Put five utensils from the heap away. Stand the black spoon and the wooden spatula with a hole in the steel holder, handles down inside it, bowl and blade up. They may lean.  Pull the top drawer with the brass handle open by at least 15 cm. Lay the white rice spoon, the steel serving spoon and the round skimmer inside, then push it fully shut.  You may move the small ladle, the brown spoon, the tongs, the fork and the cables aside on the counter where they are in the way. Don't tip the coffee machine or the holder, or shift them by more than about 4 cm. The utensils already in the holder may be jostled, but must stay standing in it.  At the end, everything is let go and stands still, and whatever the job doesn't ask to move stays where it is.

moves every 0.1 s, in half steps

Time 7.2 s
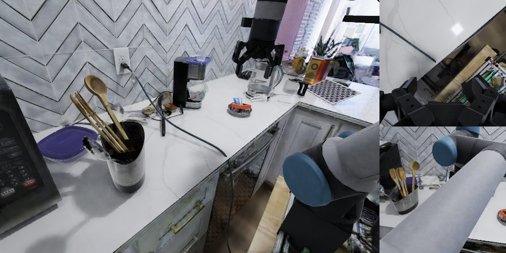C532 R552542396499600500600501508085

R496500507
R485500524
R467500550503496499500
R447504576503494499500
R426512599504492500500
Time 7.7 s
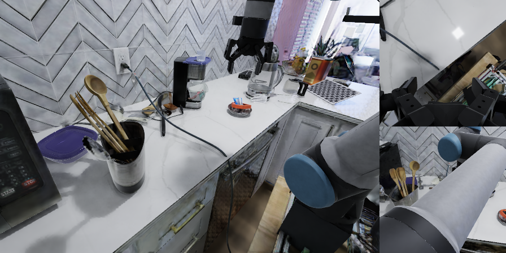C532 R545542406499600502599501511085

R407524614504494500500
R389540625505492498500
R376558629505492498500
R361578631507490499500
R352596623506490501500
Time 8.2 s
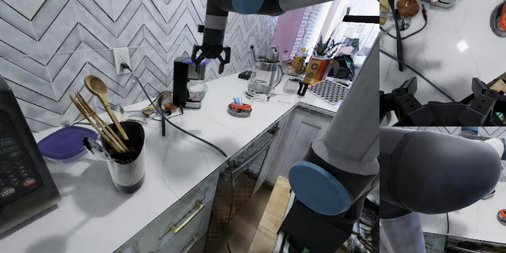C532 R517553435498600507598500518085

R348614610506490501500
R351628595504492500500
R357636579507492499500
R369636560504492500500
R385628543504492500500
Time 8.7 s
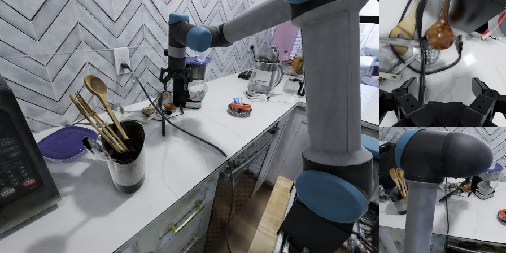C532 R484582455497599512597500524085

R406614528503494499500
R430590517
R458560507
R483528502
R496512498
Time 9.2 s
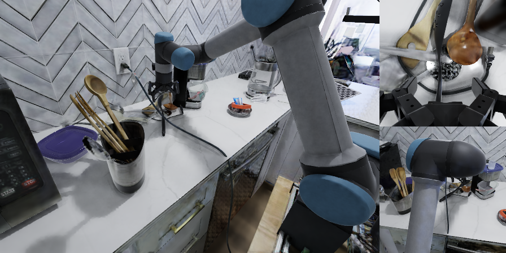C532 R472596459497599513596500526085

R501506498
R501506498
hold
hold
hold
R497514496500500500460
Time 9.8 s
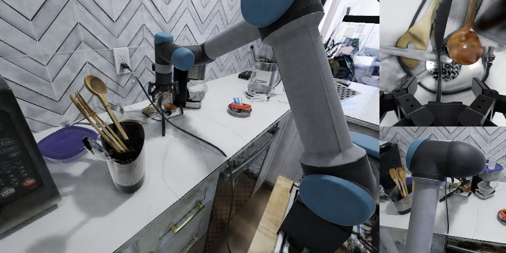C532 R472597459497599513596500526084

R494524495500500500460
R492532494500500500460
R494534495500500500463
R497526494500500500479
R497528496500500500489
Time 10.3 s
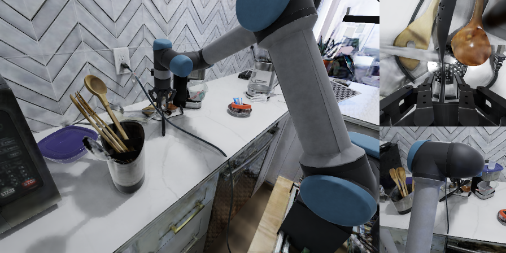C532 R470602458496599514596500526030

R498530499
R498536499
R500528500
R501522498
R501518498
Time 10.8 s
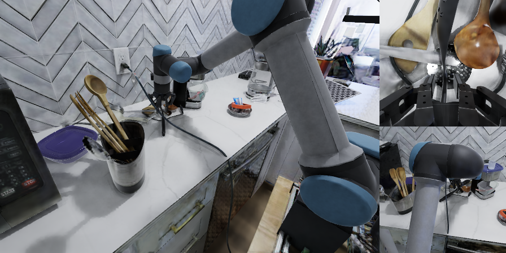C532 R470608458496599514596500526030

R503512499
R503506499
R503504499500500500470
R503504499500500500470
R503502499500500500472
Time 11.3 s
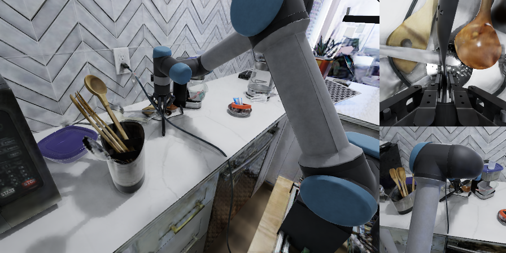C532 R470609458496599514596500526010

R503500499498500499488
R502500501498500499492
R502500501500500500492
R502500501500500500492
R500500500
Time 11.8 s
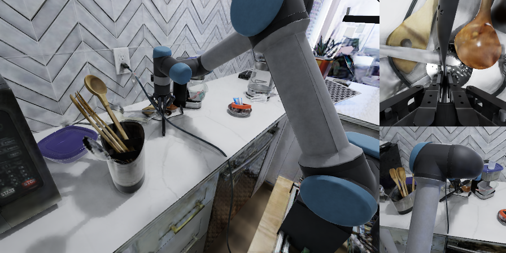C532 R470609458496599514596500526008

hold
hold
hold
R500476522515498506492
R496452546531496510492
R504430545538488513492
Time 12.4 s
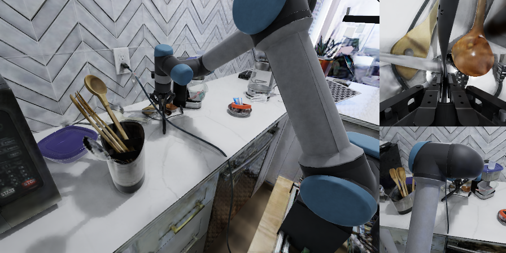C532 R470605463493597525596500528008

R512424529536484514492
R523418508532476517492
R528414499531474518492
R529412484529470518492
R525410475529472518492
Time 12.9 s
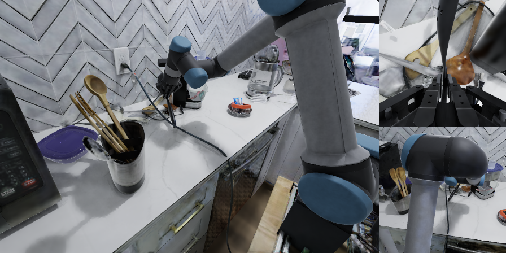C532 R475588463474586544588503547008

R518408457531472518492
R512408443530474520492
R504406423531474523492
R498406413531476523492
R492404403533476524492
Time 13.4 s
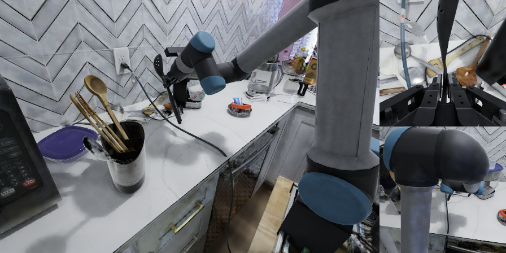C532 R477569448451568554576503565008

R491406401533478524492
R492406399530476525492
R493408397531476523492
R491408396526476523492
R488412394525476522492
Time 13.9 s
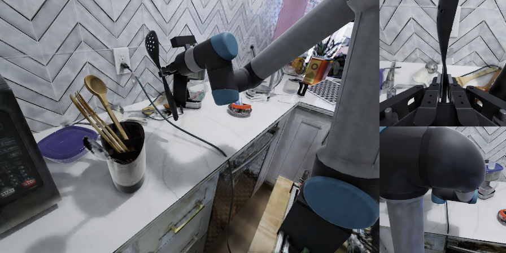C532 R475550425430545556563499578008

R487414391519474519492
R483416390516472517492
R483418387512472515492
R483420387510472516492
R483422385508472515492
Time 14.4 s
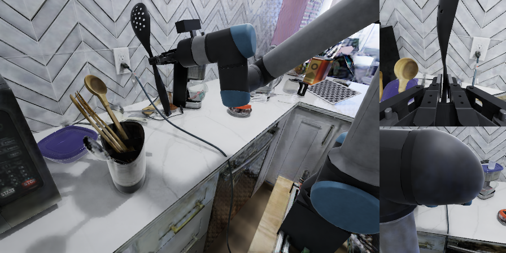C532 R471532400415529543545498589008

R483422387508472515492
R483422385509472514492
R483422385510472515492
R483422385510470516492
R483422387510470516492
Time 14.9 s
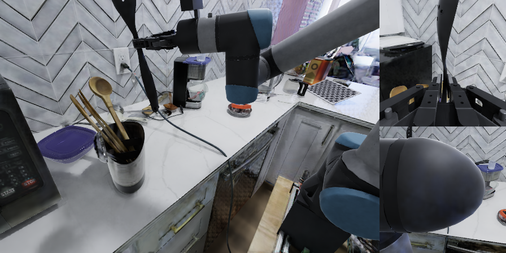C532 R466516375405517524524496597008

R485420386508472515492
R485418386508472515492
R485418386510472516492
R483418385510470516492
R485418386510472516492
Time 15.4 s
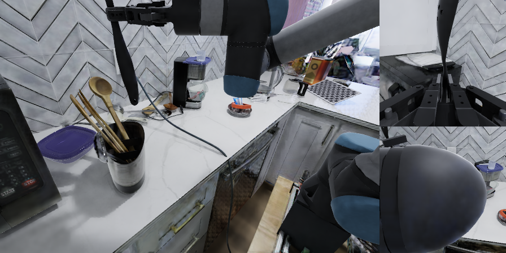C532 R462500350400506503502491600008

R485418386508472515492
R493444427506482510492
R499472468503492506492
R504492497
R502494496
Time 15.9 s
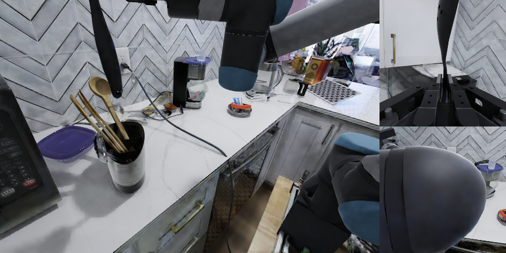C532 R461492339400500493493488599008

R502496496
R502496496
R501496498
R501496498
R501496498
R496506503
R484534510
R467576519500502500492
R457616527498504499492
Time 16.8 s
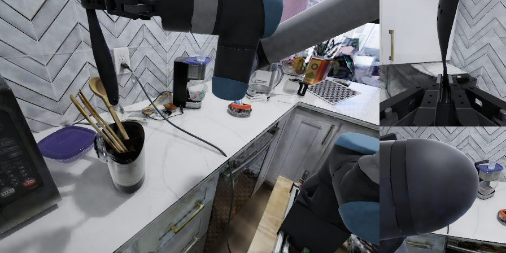C532 R457500340400499493493488599008

R454648528498506499492
R459670526499506497492
R472680519501506498492
R485680515501506498492
R499668506
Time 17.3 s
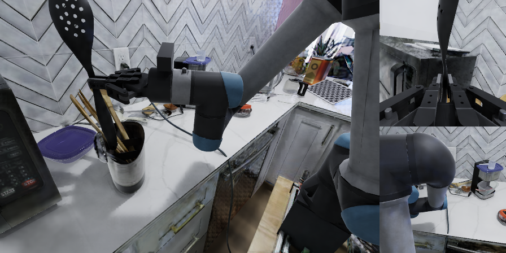C532 R450537345400499498498487599008

R508646502498504499492
R514614498
R512574499
R507536499
R502512501
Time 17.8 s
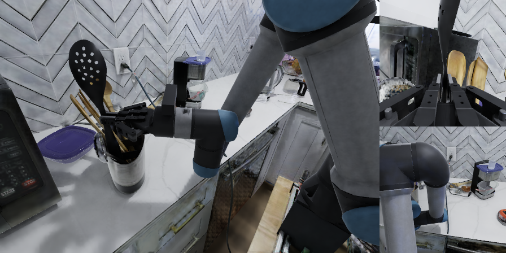C532 R452555345400499499499488599008

R502506501
R499506502
R501504503
R499504502
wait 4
R500514500
R499526502
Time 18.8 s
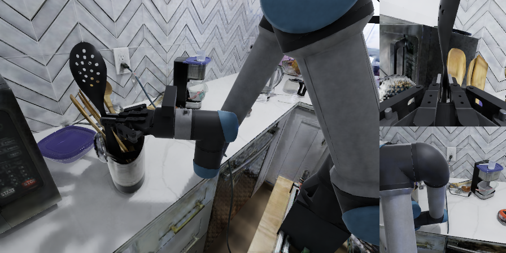C532 R452557345400500499499488599008

R499534502
R498532504
R498520504
R498512504
R499510502
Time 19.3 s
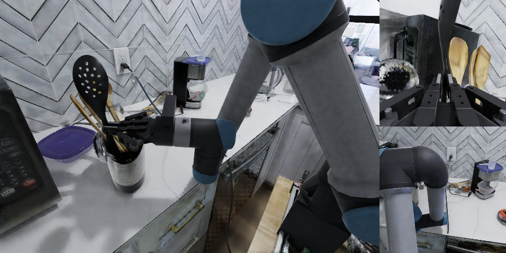C532 R452563345400500499499488599008

R499508502
R499504502
R499498502500502500523
R499498502500502500523
R499498502500502500523
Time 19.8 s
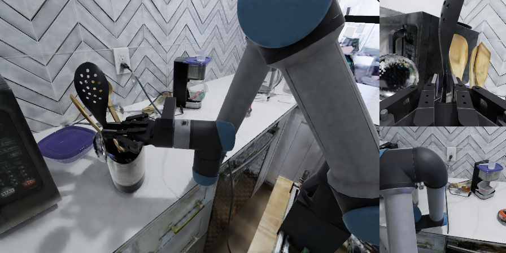C532 R452564345400500500500489599026

R500498500502500501511
hold
hold
hold
hold
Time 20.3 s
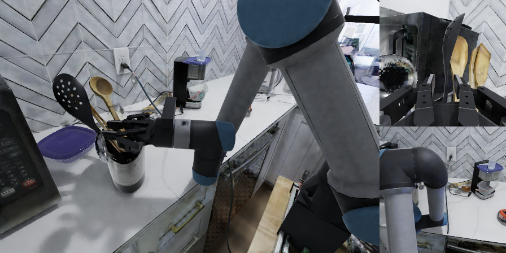C532 R452564345400500500500488599031

hold
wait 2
R532474499
R564450499
R582430494502500496500
R578428489505500494500
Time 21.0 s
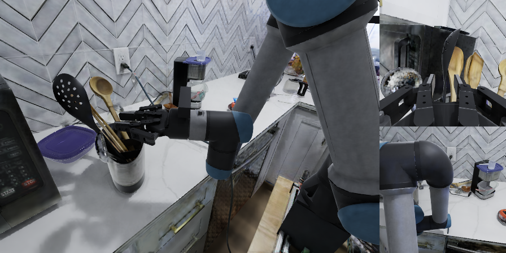C532 R462555345400501500500487599031

R574422480510502489500
R571420476512502486500
R569418473513502484500
R569420473513500484500
R569420473513500484500
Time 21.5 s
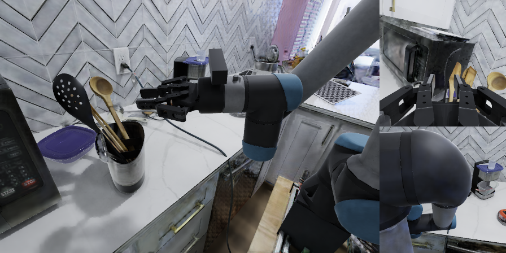C532 R478537339401513501499478598031

R569420473513502484500
R545448483510502489500
R520478492505500496500
hold
hold
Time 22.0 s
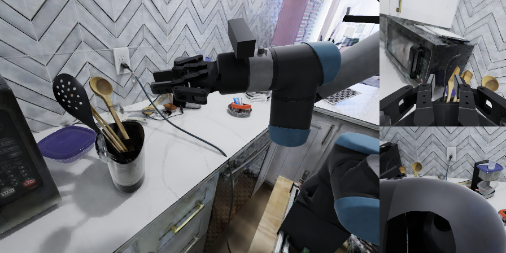C532 R485529336402519503497474596031

hold
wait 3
R500510500
R495536502501504494500
R488574501502506483500
R487614500504508471500
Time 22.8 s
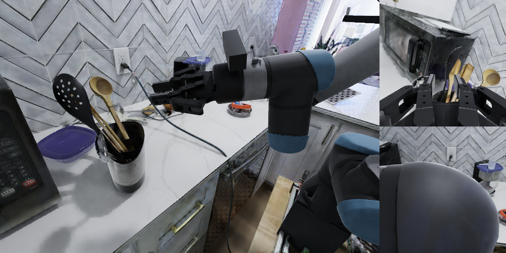C532 R484537337403525505498473596031

R491648495508510463500
R501678489514510456500
R516700482520508449500
R538712475525506443500
R561714473532504440500
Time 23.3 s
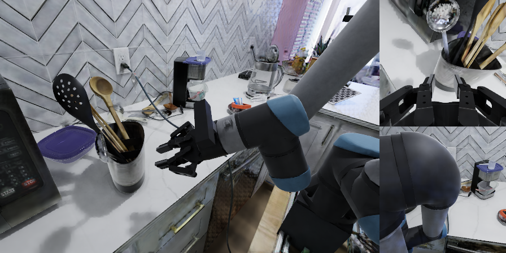C532 R487580334420557518493461592031

R584706474539500439500
R603692480543494439500
R614670485547490441500
R619642492549488445500
R614612499548486451500
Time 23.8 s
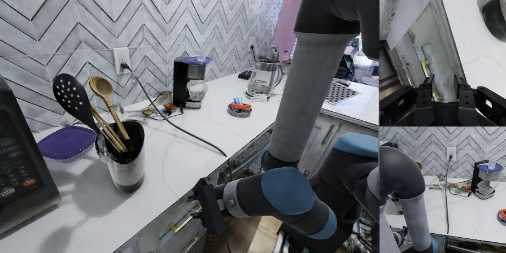C532 R511619331451577541465440572031

R604586505545486458500
R587562507538486466500
R564542507529488475500
R540522505517492484500
R518510500508496493500
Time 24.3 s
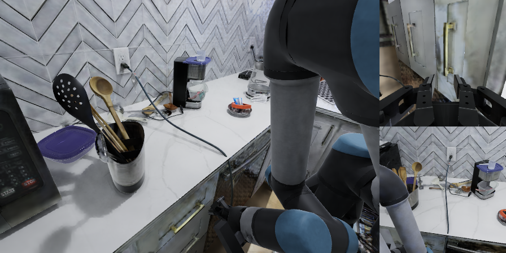C532 R527630332464575556446434553031

R507504499
R501502498
R501502498
hold
hold
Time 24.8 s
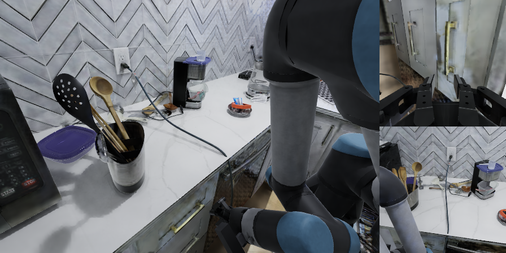C532 R527631332464575556445434552031

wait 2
R493510505
R485518510
R481524515
R481522515
R481524515
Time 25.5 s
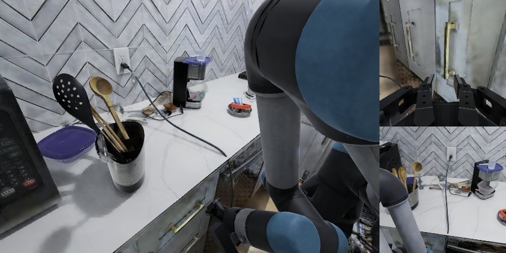C532 R524635334464574556445434552031

R481524515
R485518512
R486518513
R484520514
R481524515
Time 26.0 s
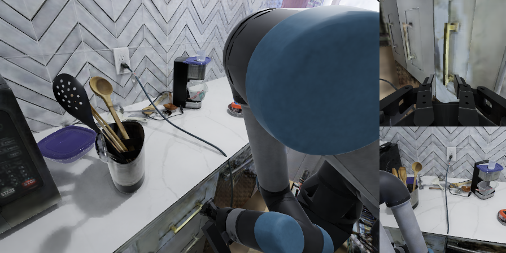C532 R521639337464574556445434552031

R481524515
R483524516
R483524516
R485518512
R486520513
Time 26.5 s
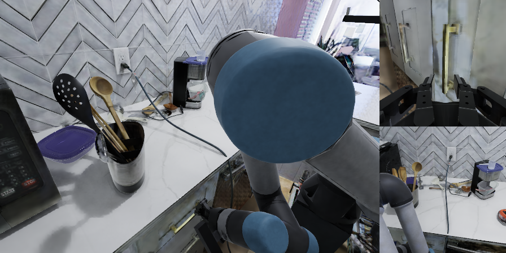C532 R517644340464574556445434552031

R487522516
R485526519
R485524519
R486524518
R486524518
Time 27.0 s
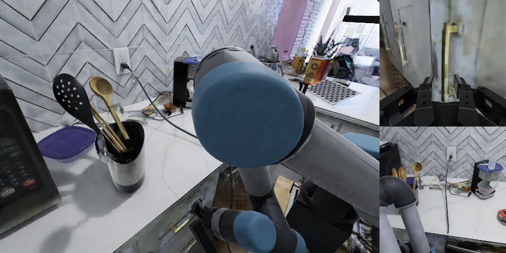C532 R514649344464574556445434552031

R488520514
R490520515
R489522517
R493516514
R496506507500500500486
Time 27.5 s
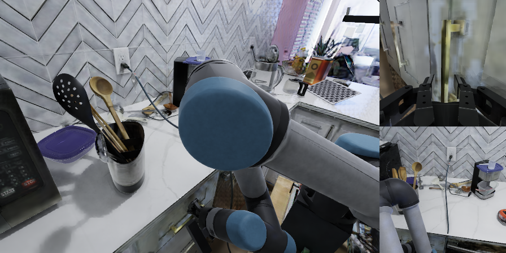C532 R511653347464574556445434552030

R500500500500500500486
R500500500500500500487
hold
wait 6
R508500493
R517500484498500499500
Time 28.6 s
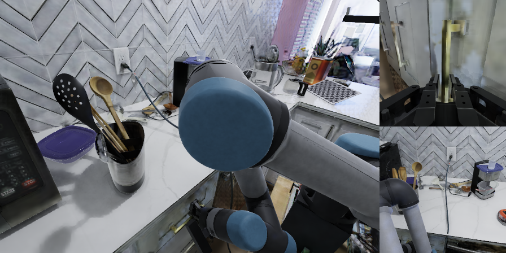C532 R512653347464574556445434552017

R525500477
R526502475497500496500
R526502475
R526502475
R523500478
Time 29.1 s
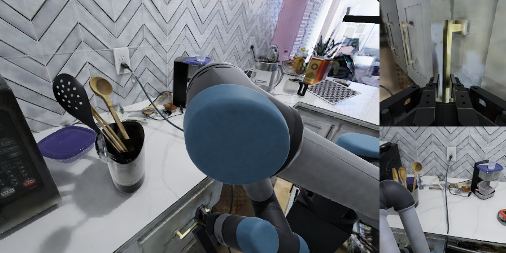C532 R517653342465575555445435553017

R523500478499500497500
R525500477
R527500474497500496500
R526500475
R526502475
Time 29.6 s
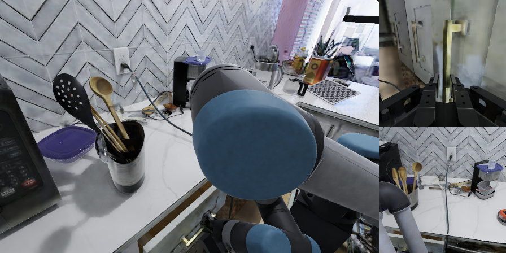C532 R522653337466577554444437554017

R526500475496498498500
R525502477
R525502477
R524500476499500497500
R527500474
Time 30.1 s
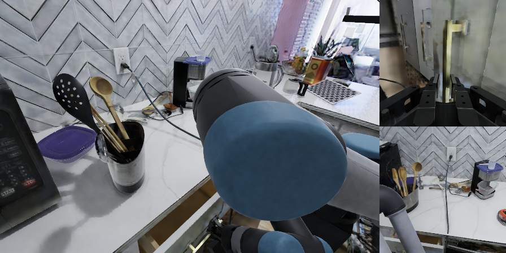C532 R528653332466578553443438554017

R526500475
R526500475499500497500
R526500475
R525500477497500496500
R525500479
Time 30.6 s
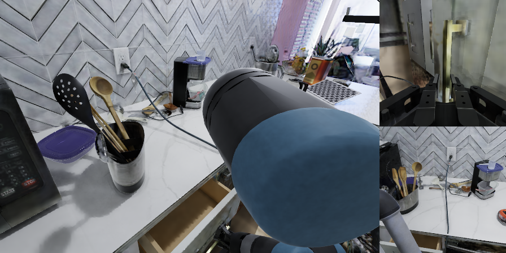C532 R533653327468579553442440555017

R524500476
R525500475499498497500
R526500475
R526498475496500498500
R526498475
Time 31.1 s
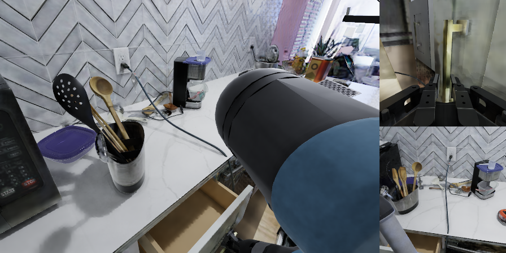C532 R538654322469580552442441556017

R523498478
R523500478499498497500
R524500476
R526498475497500496500
R526498475
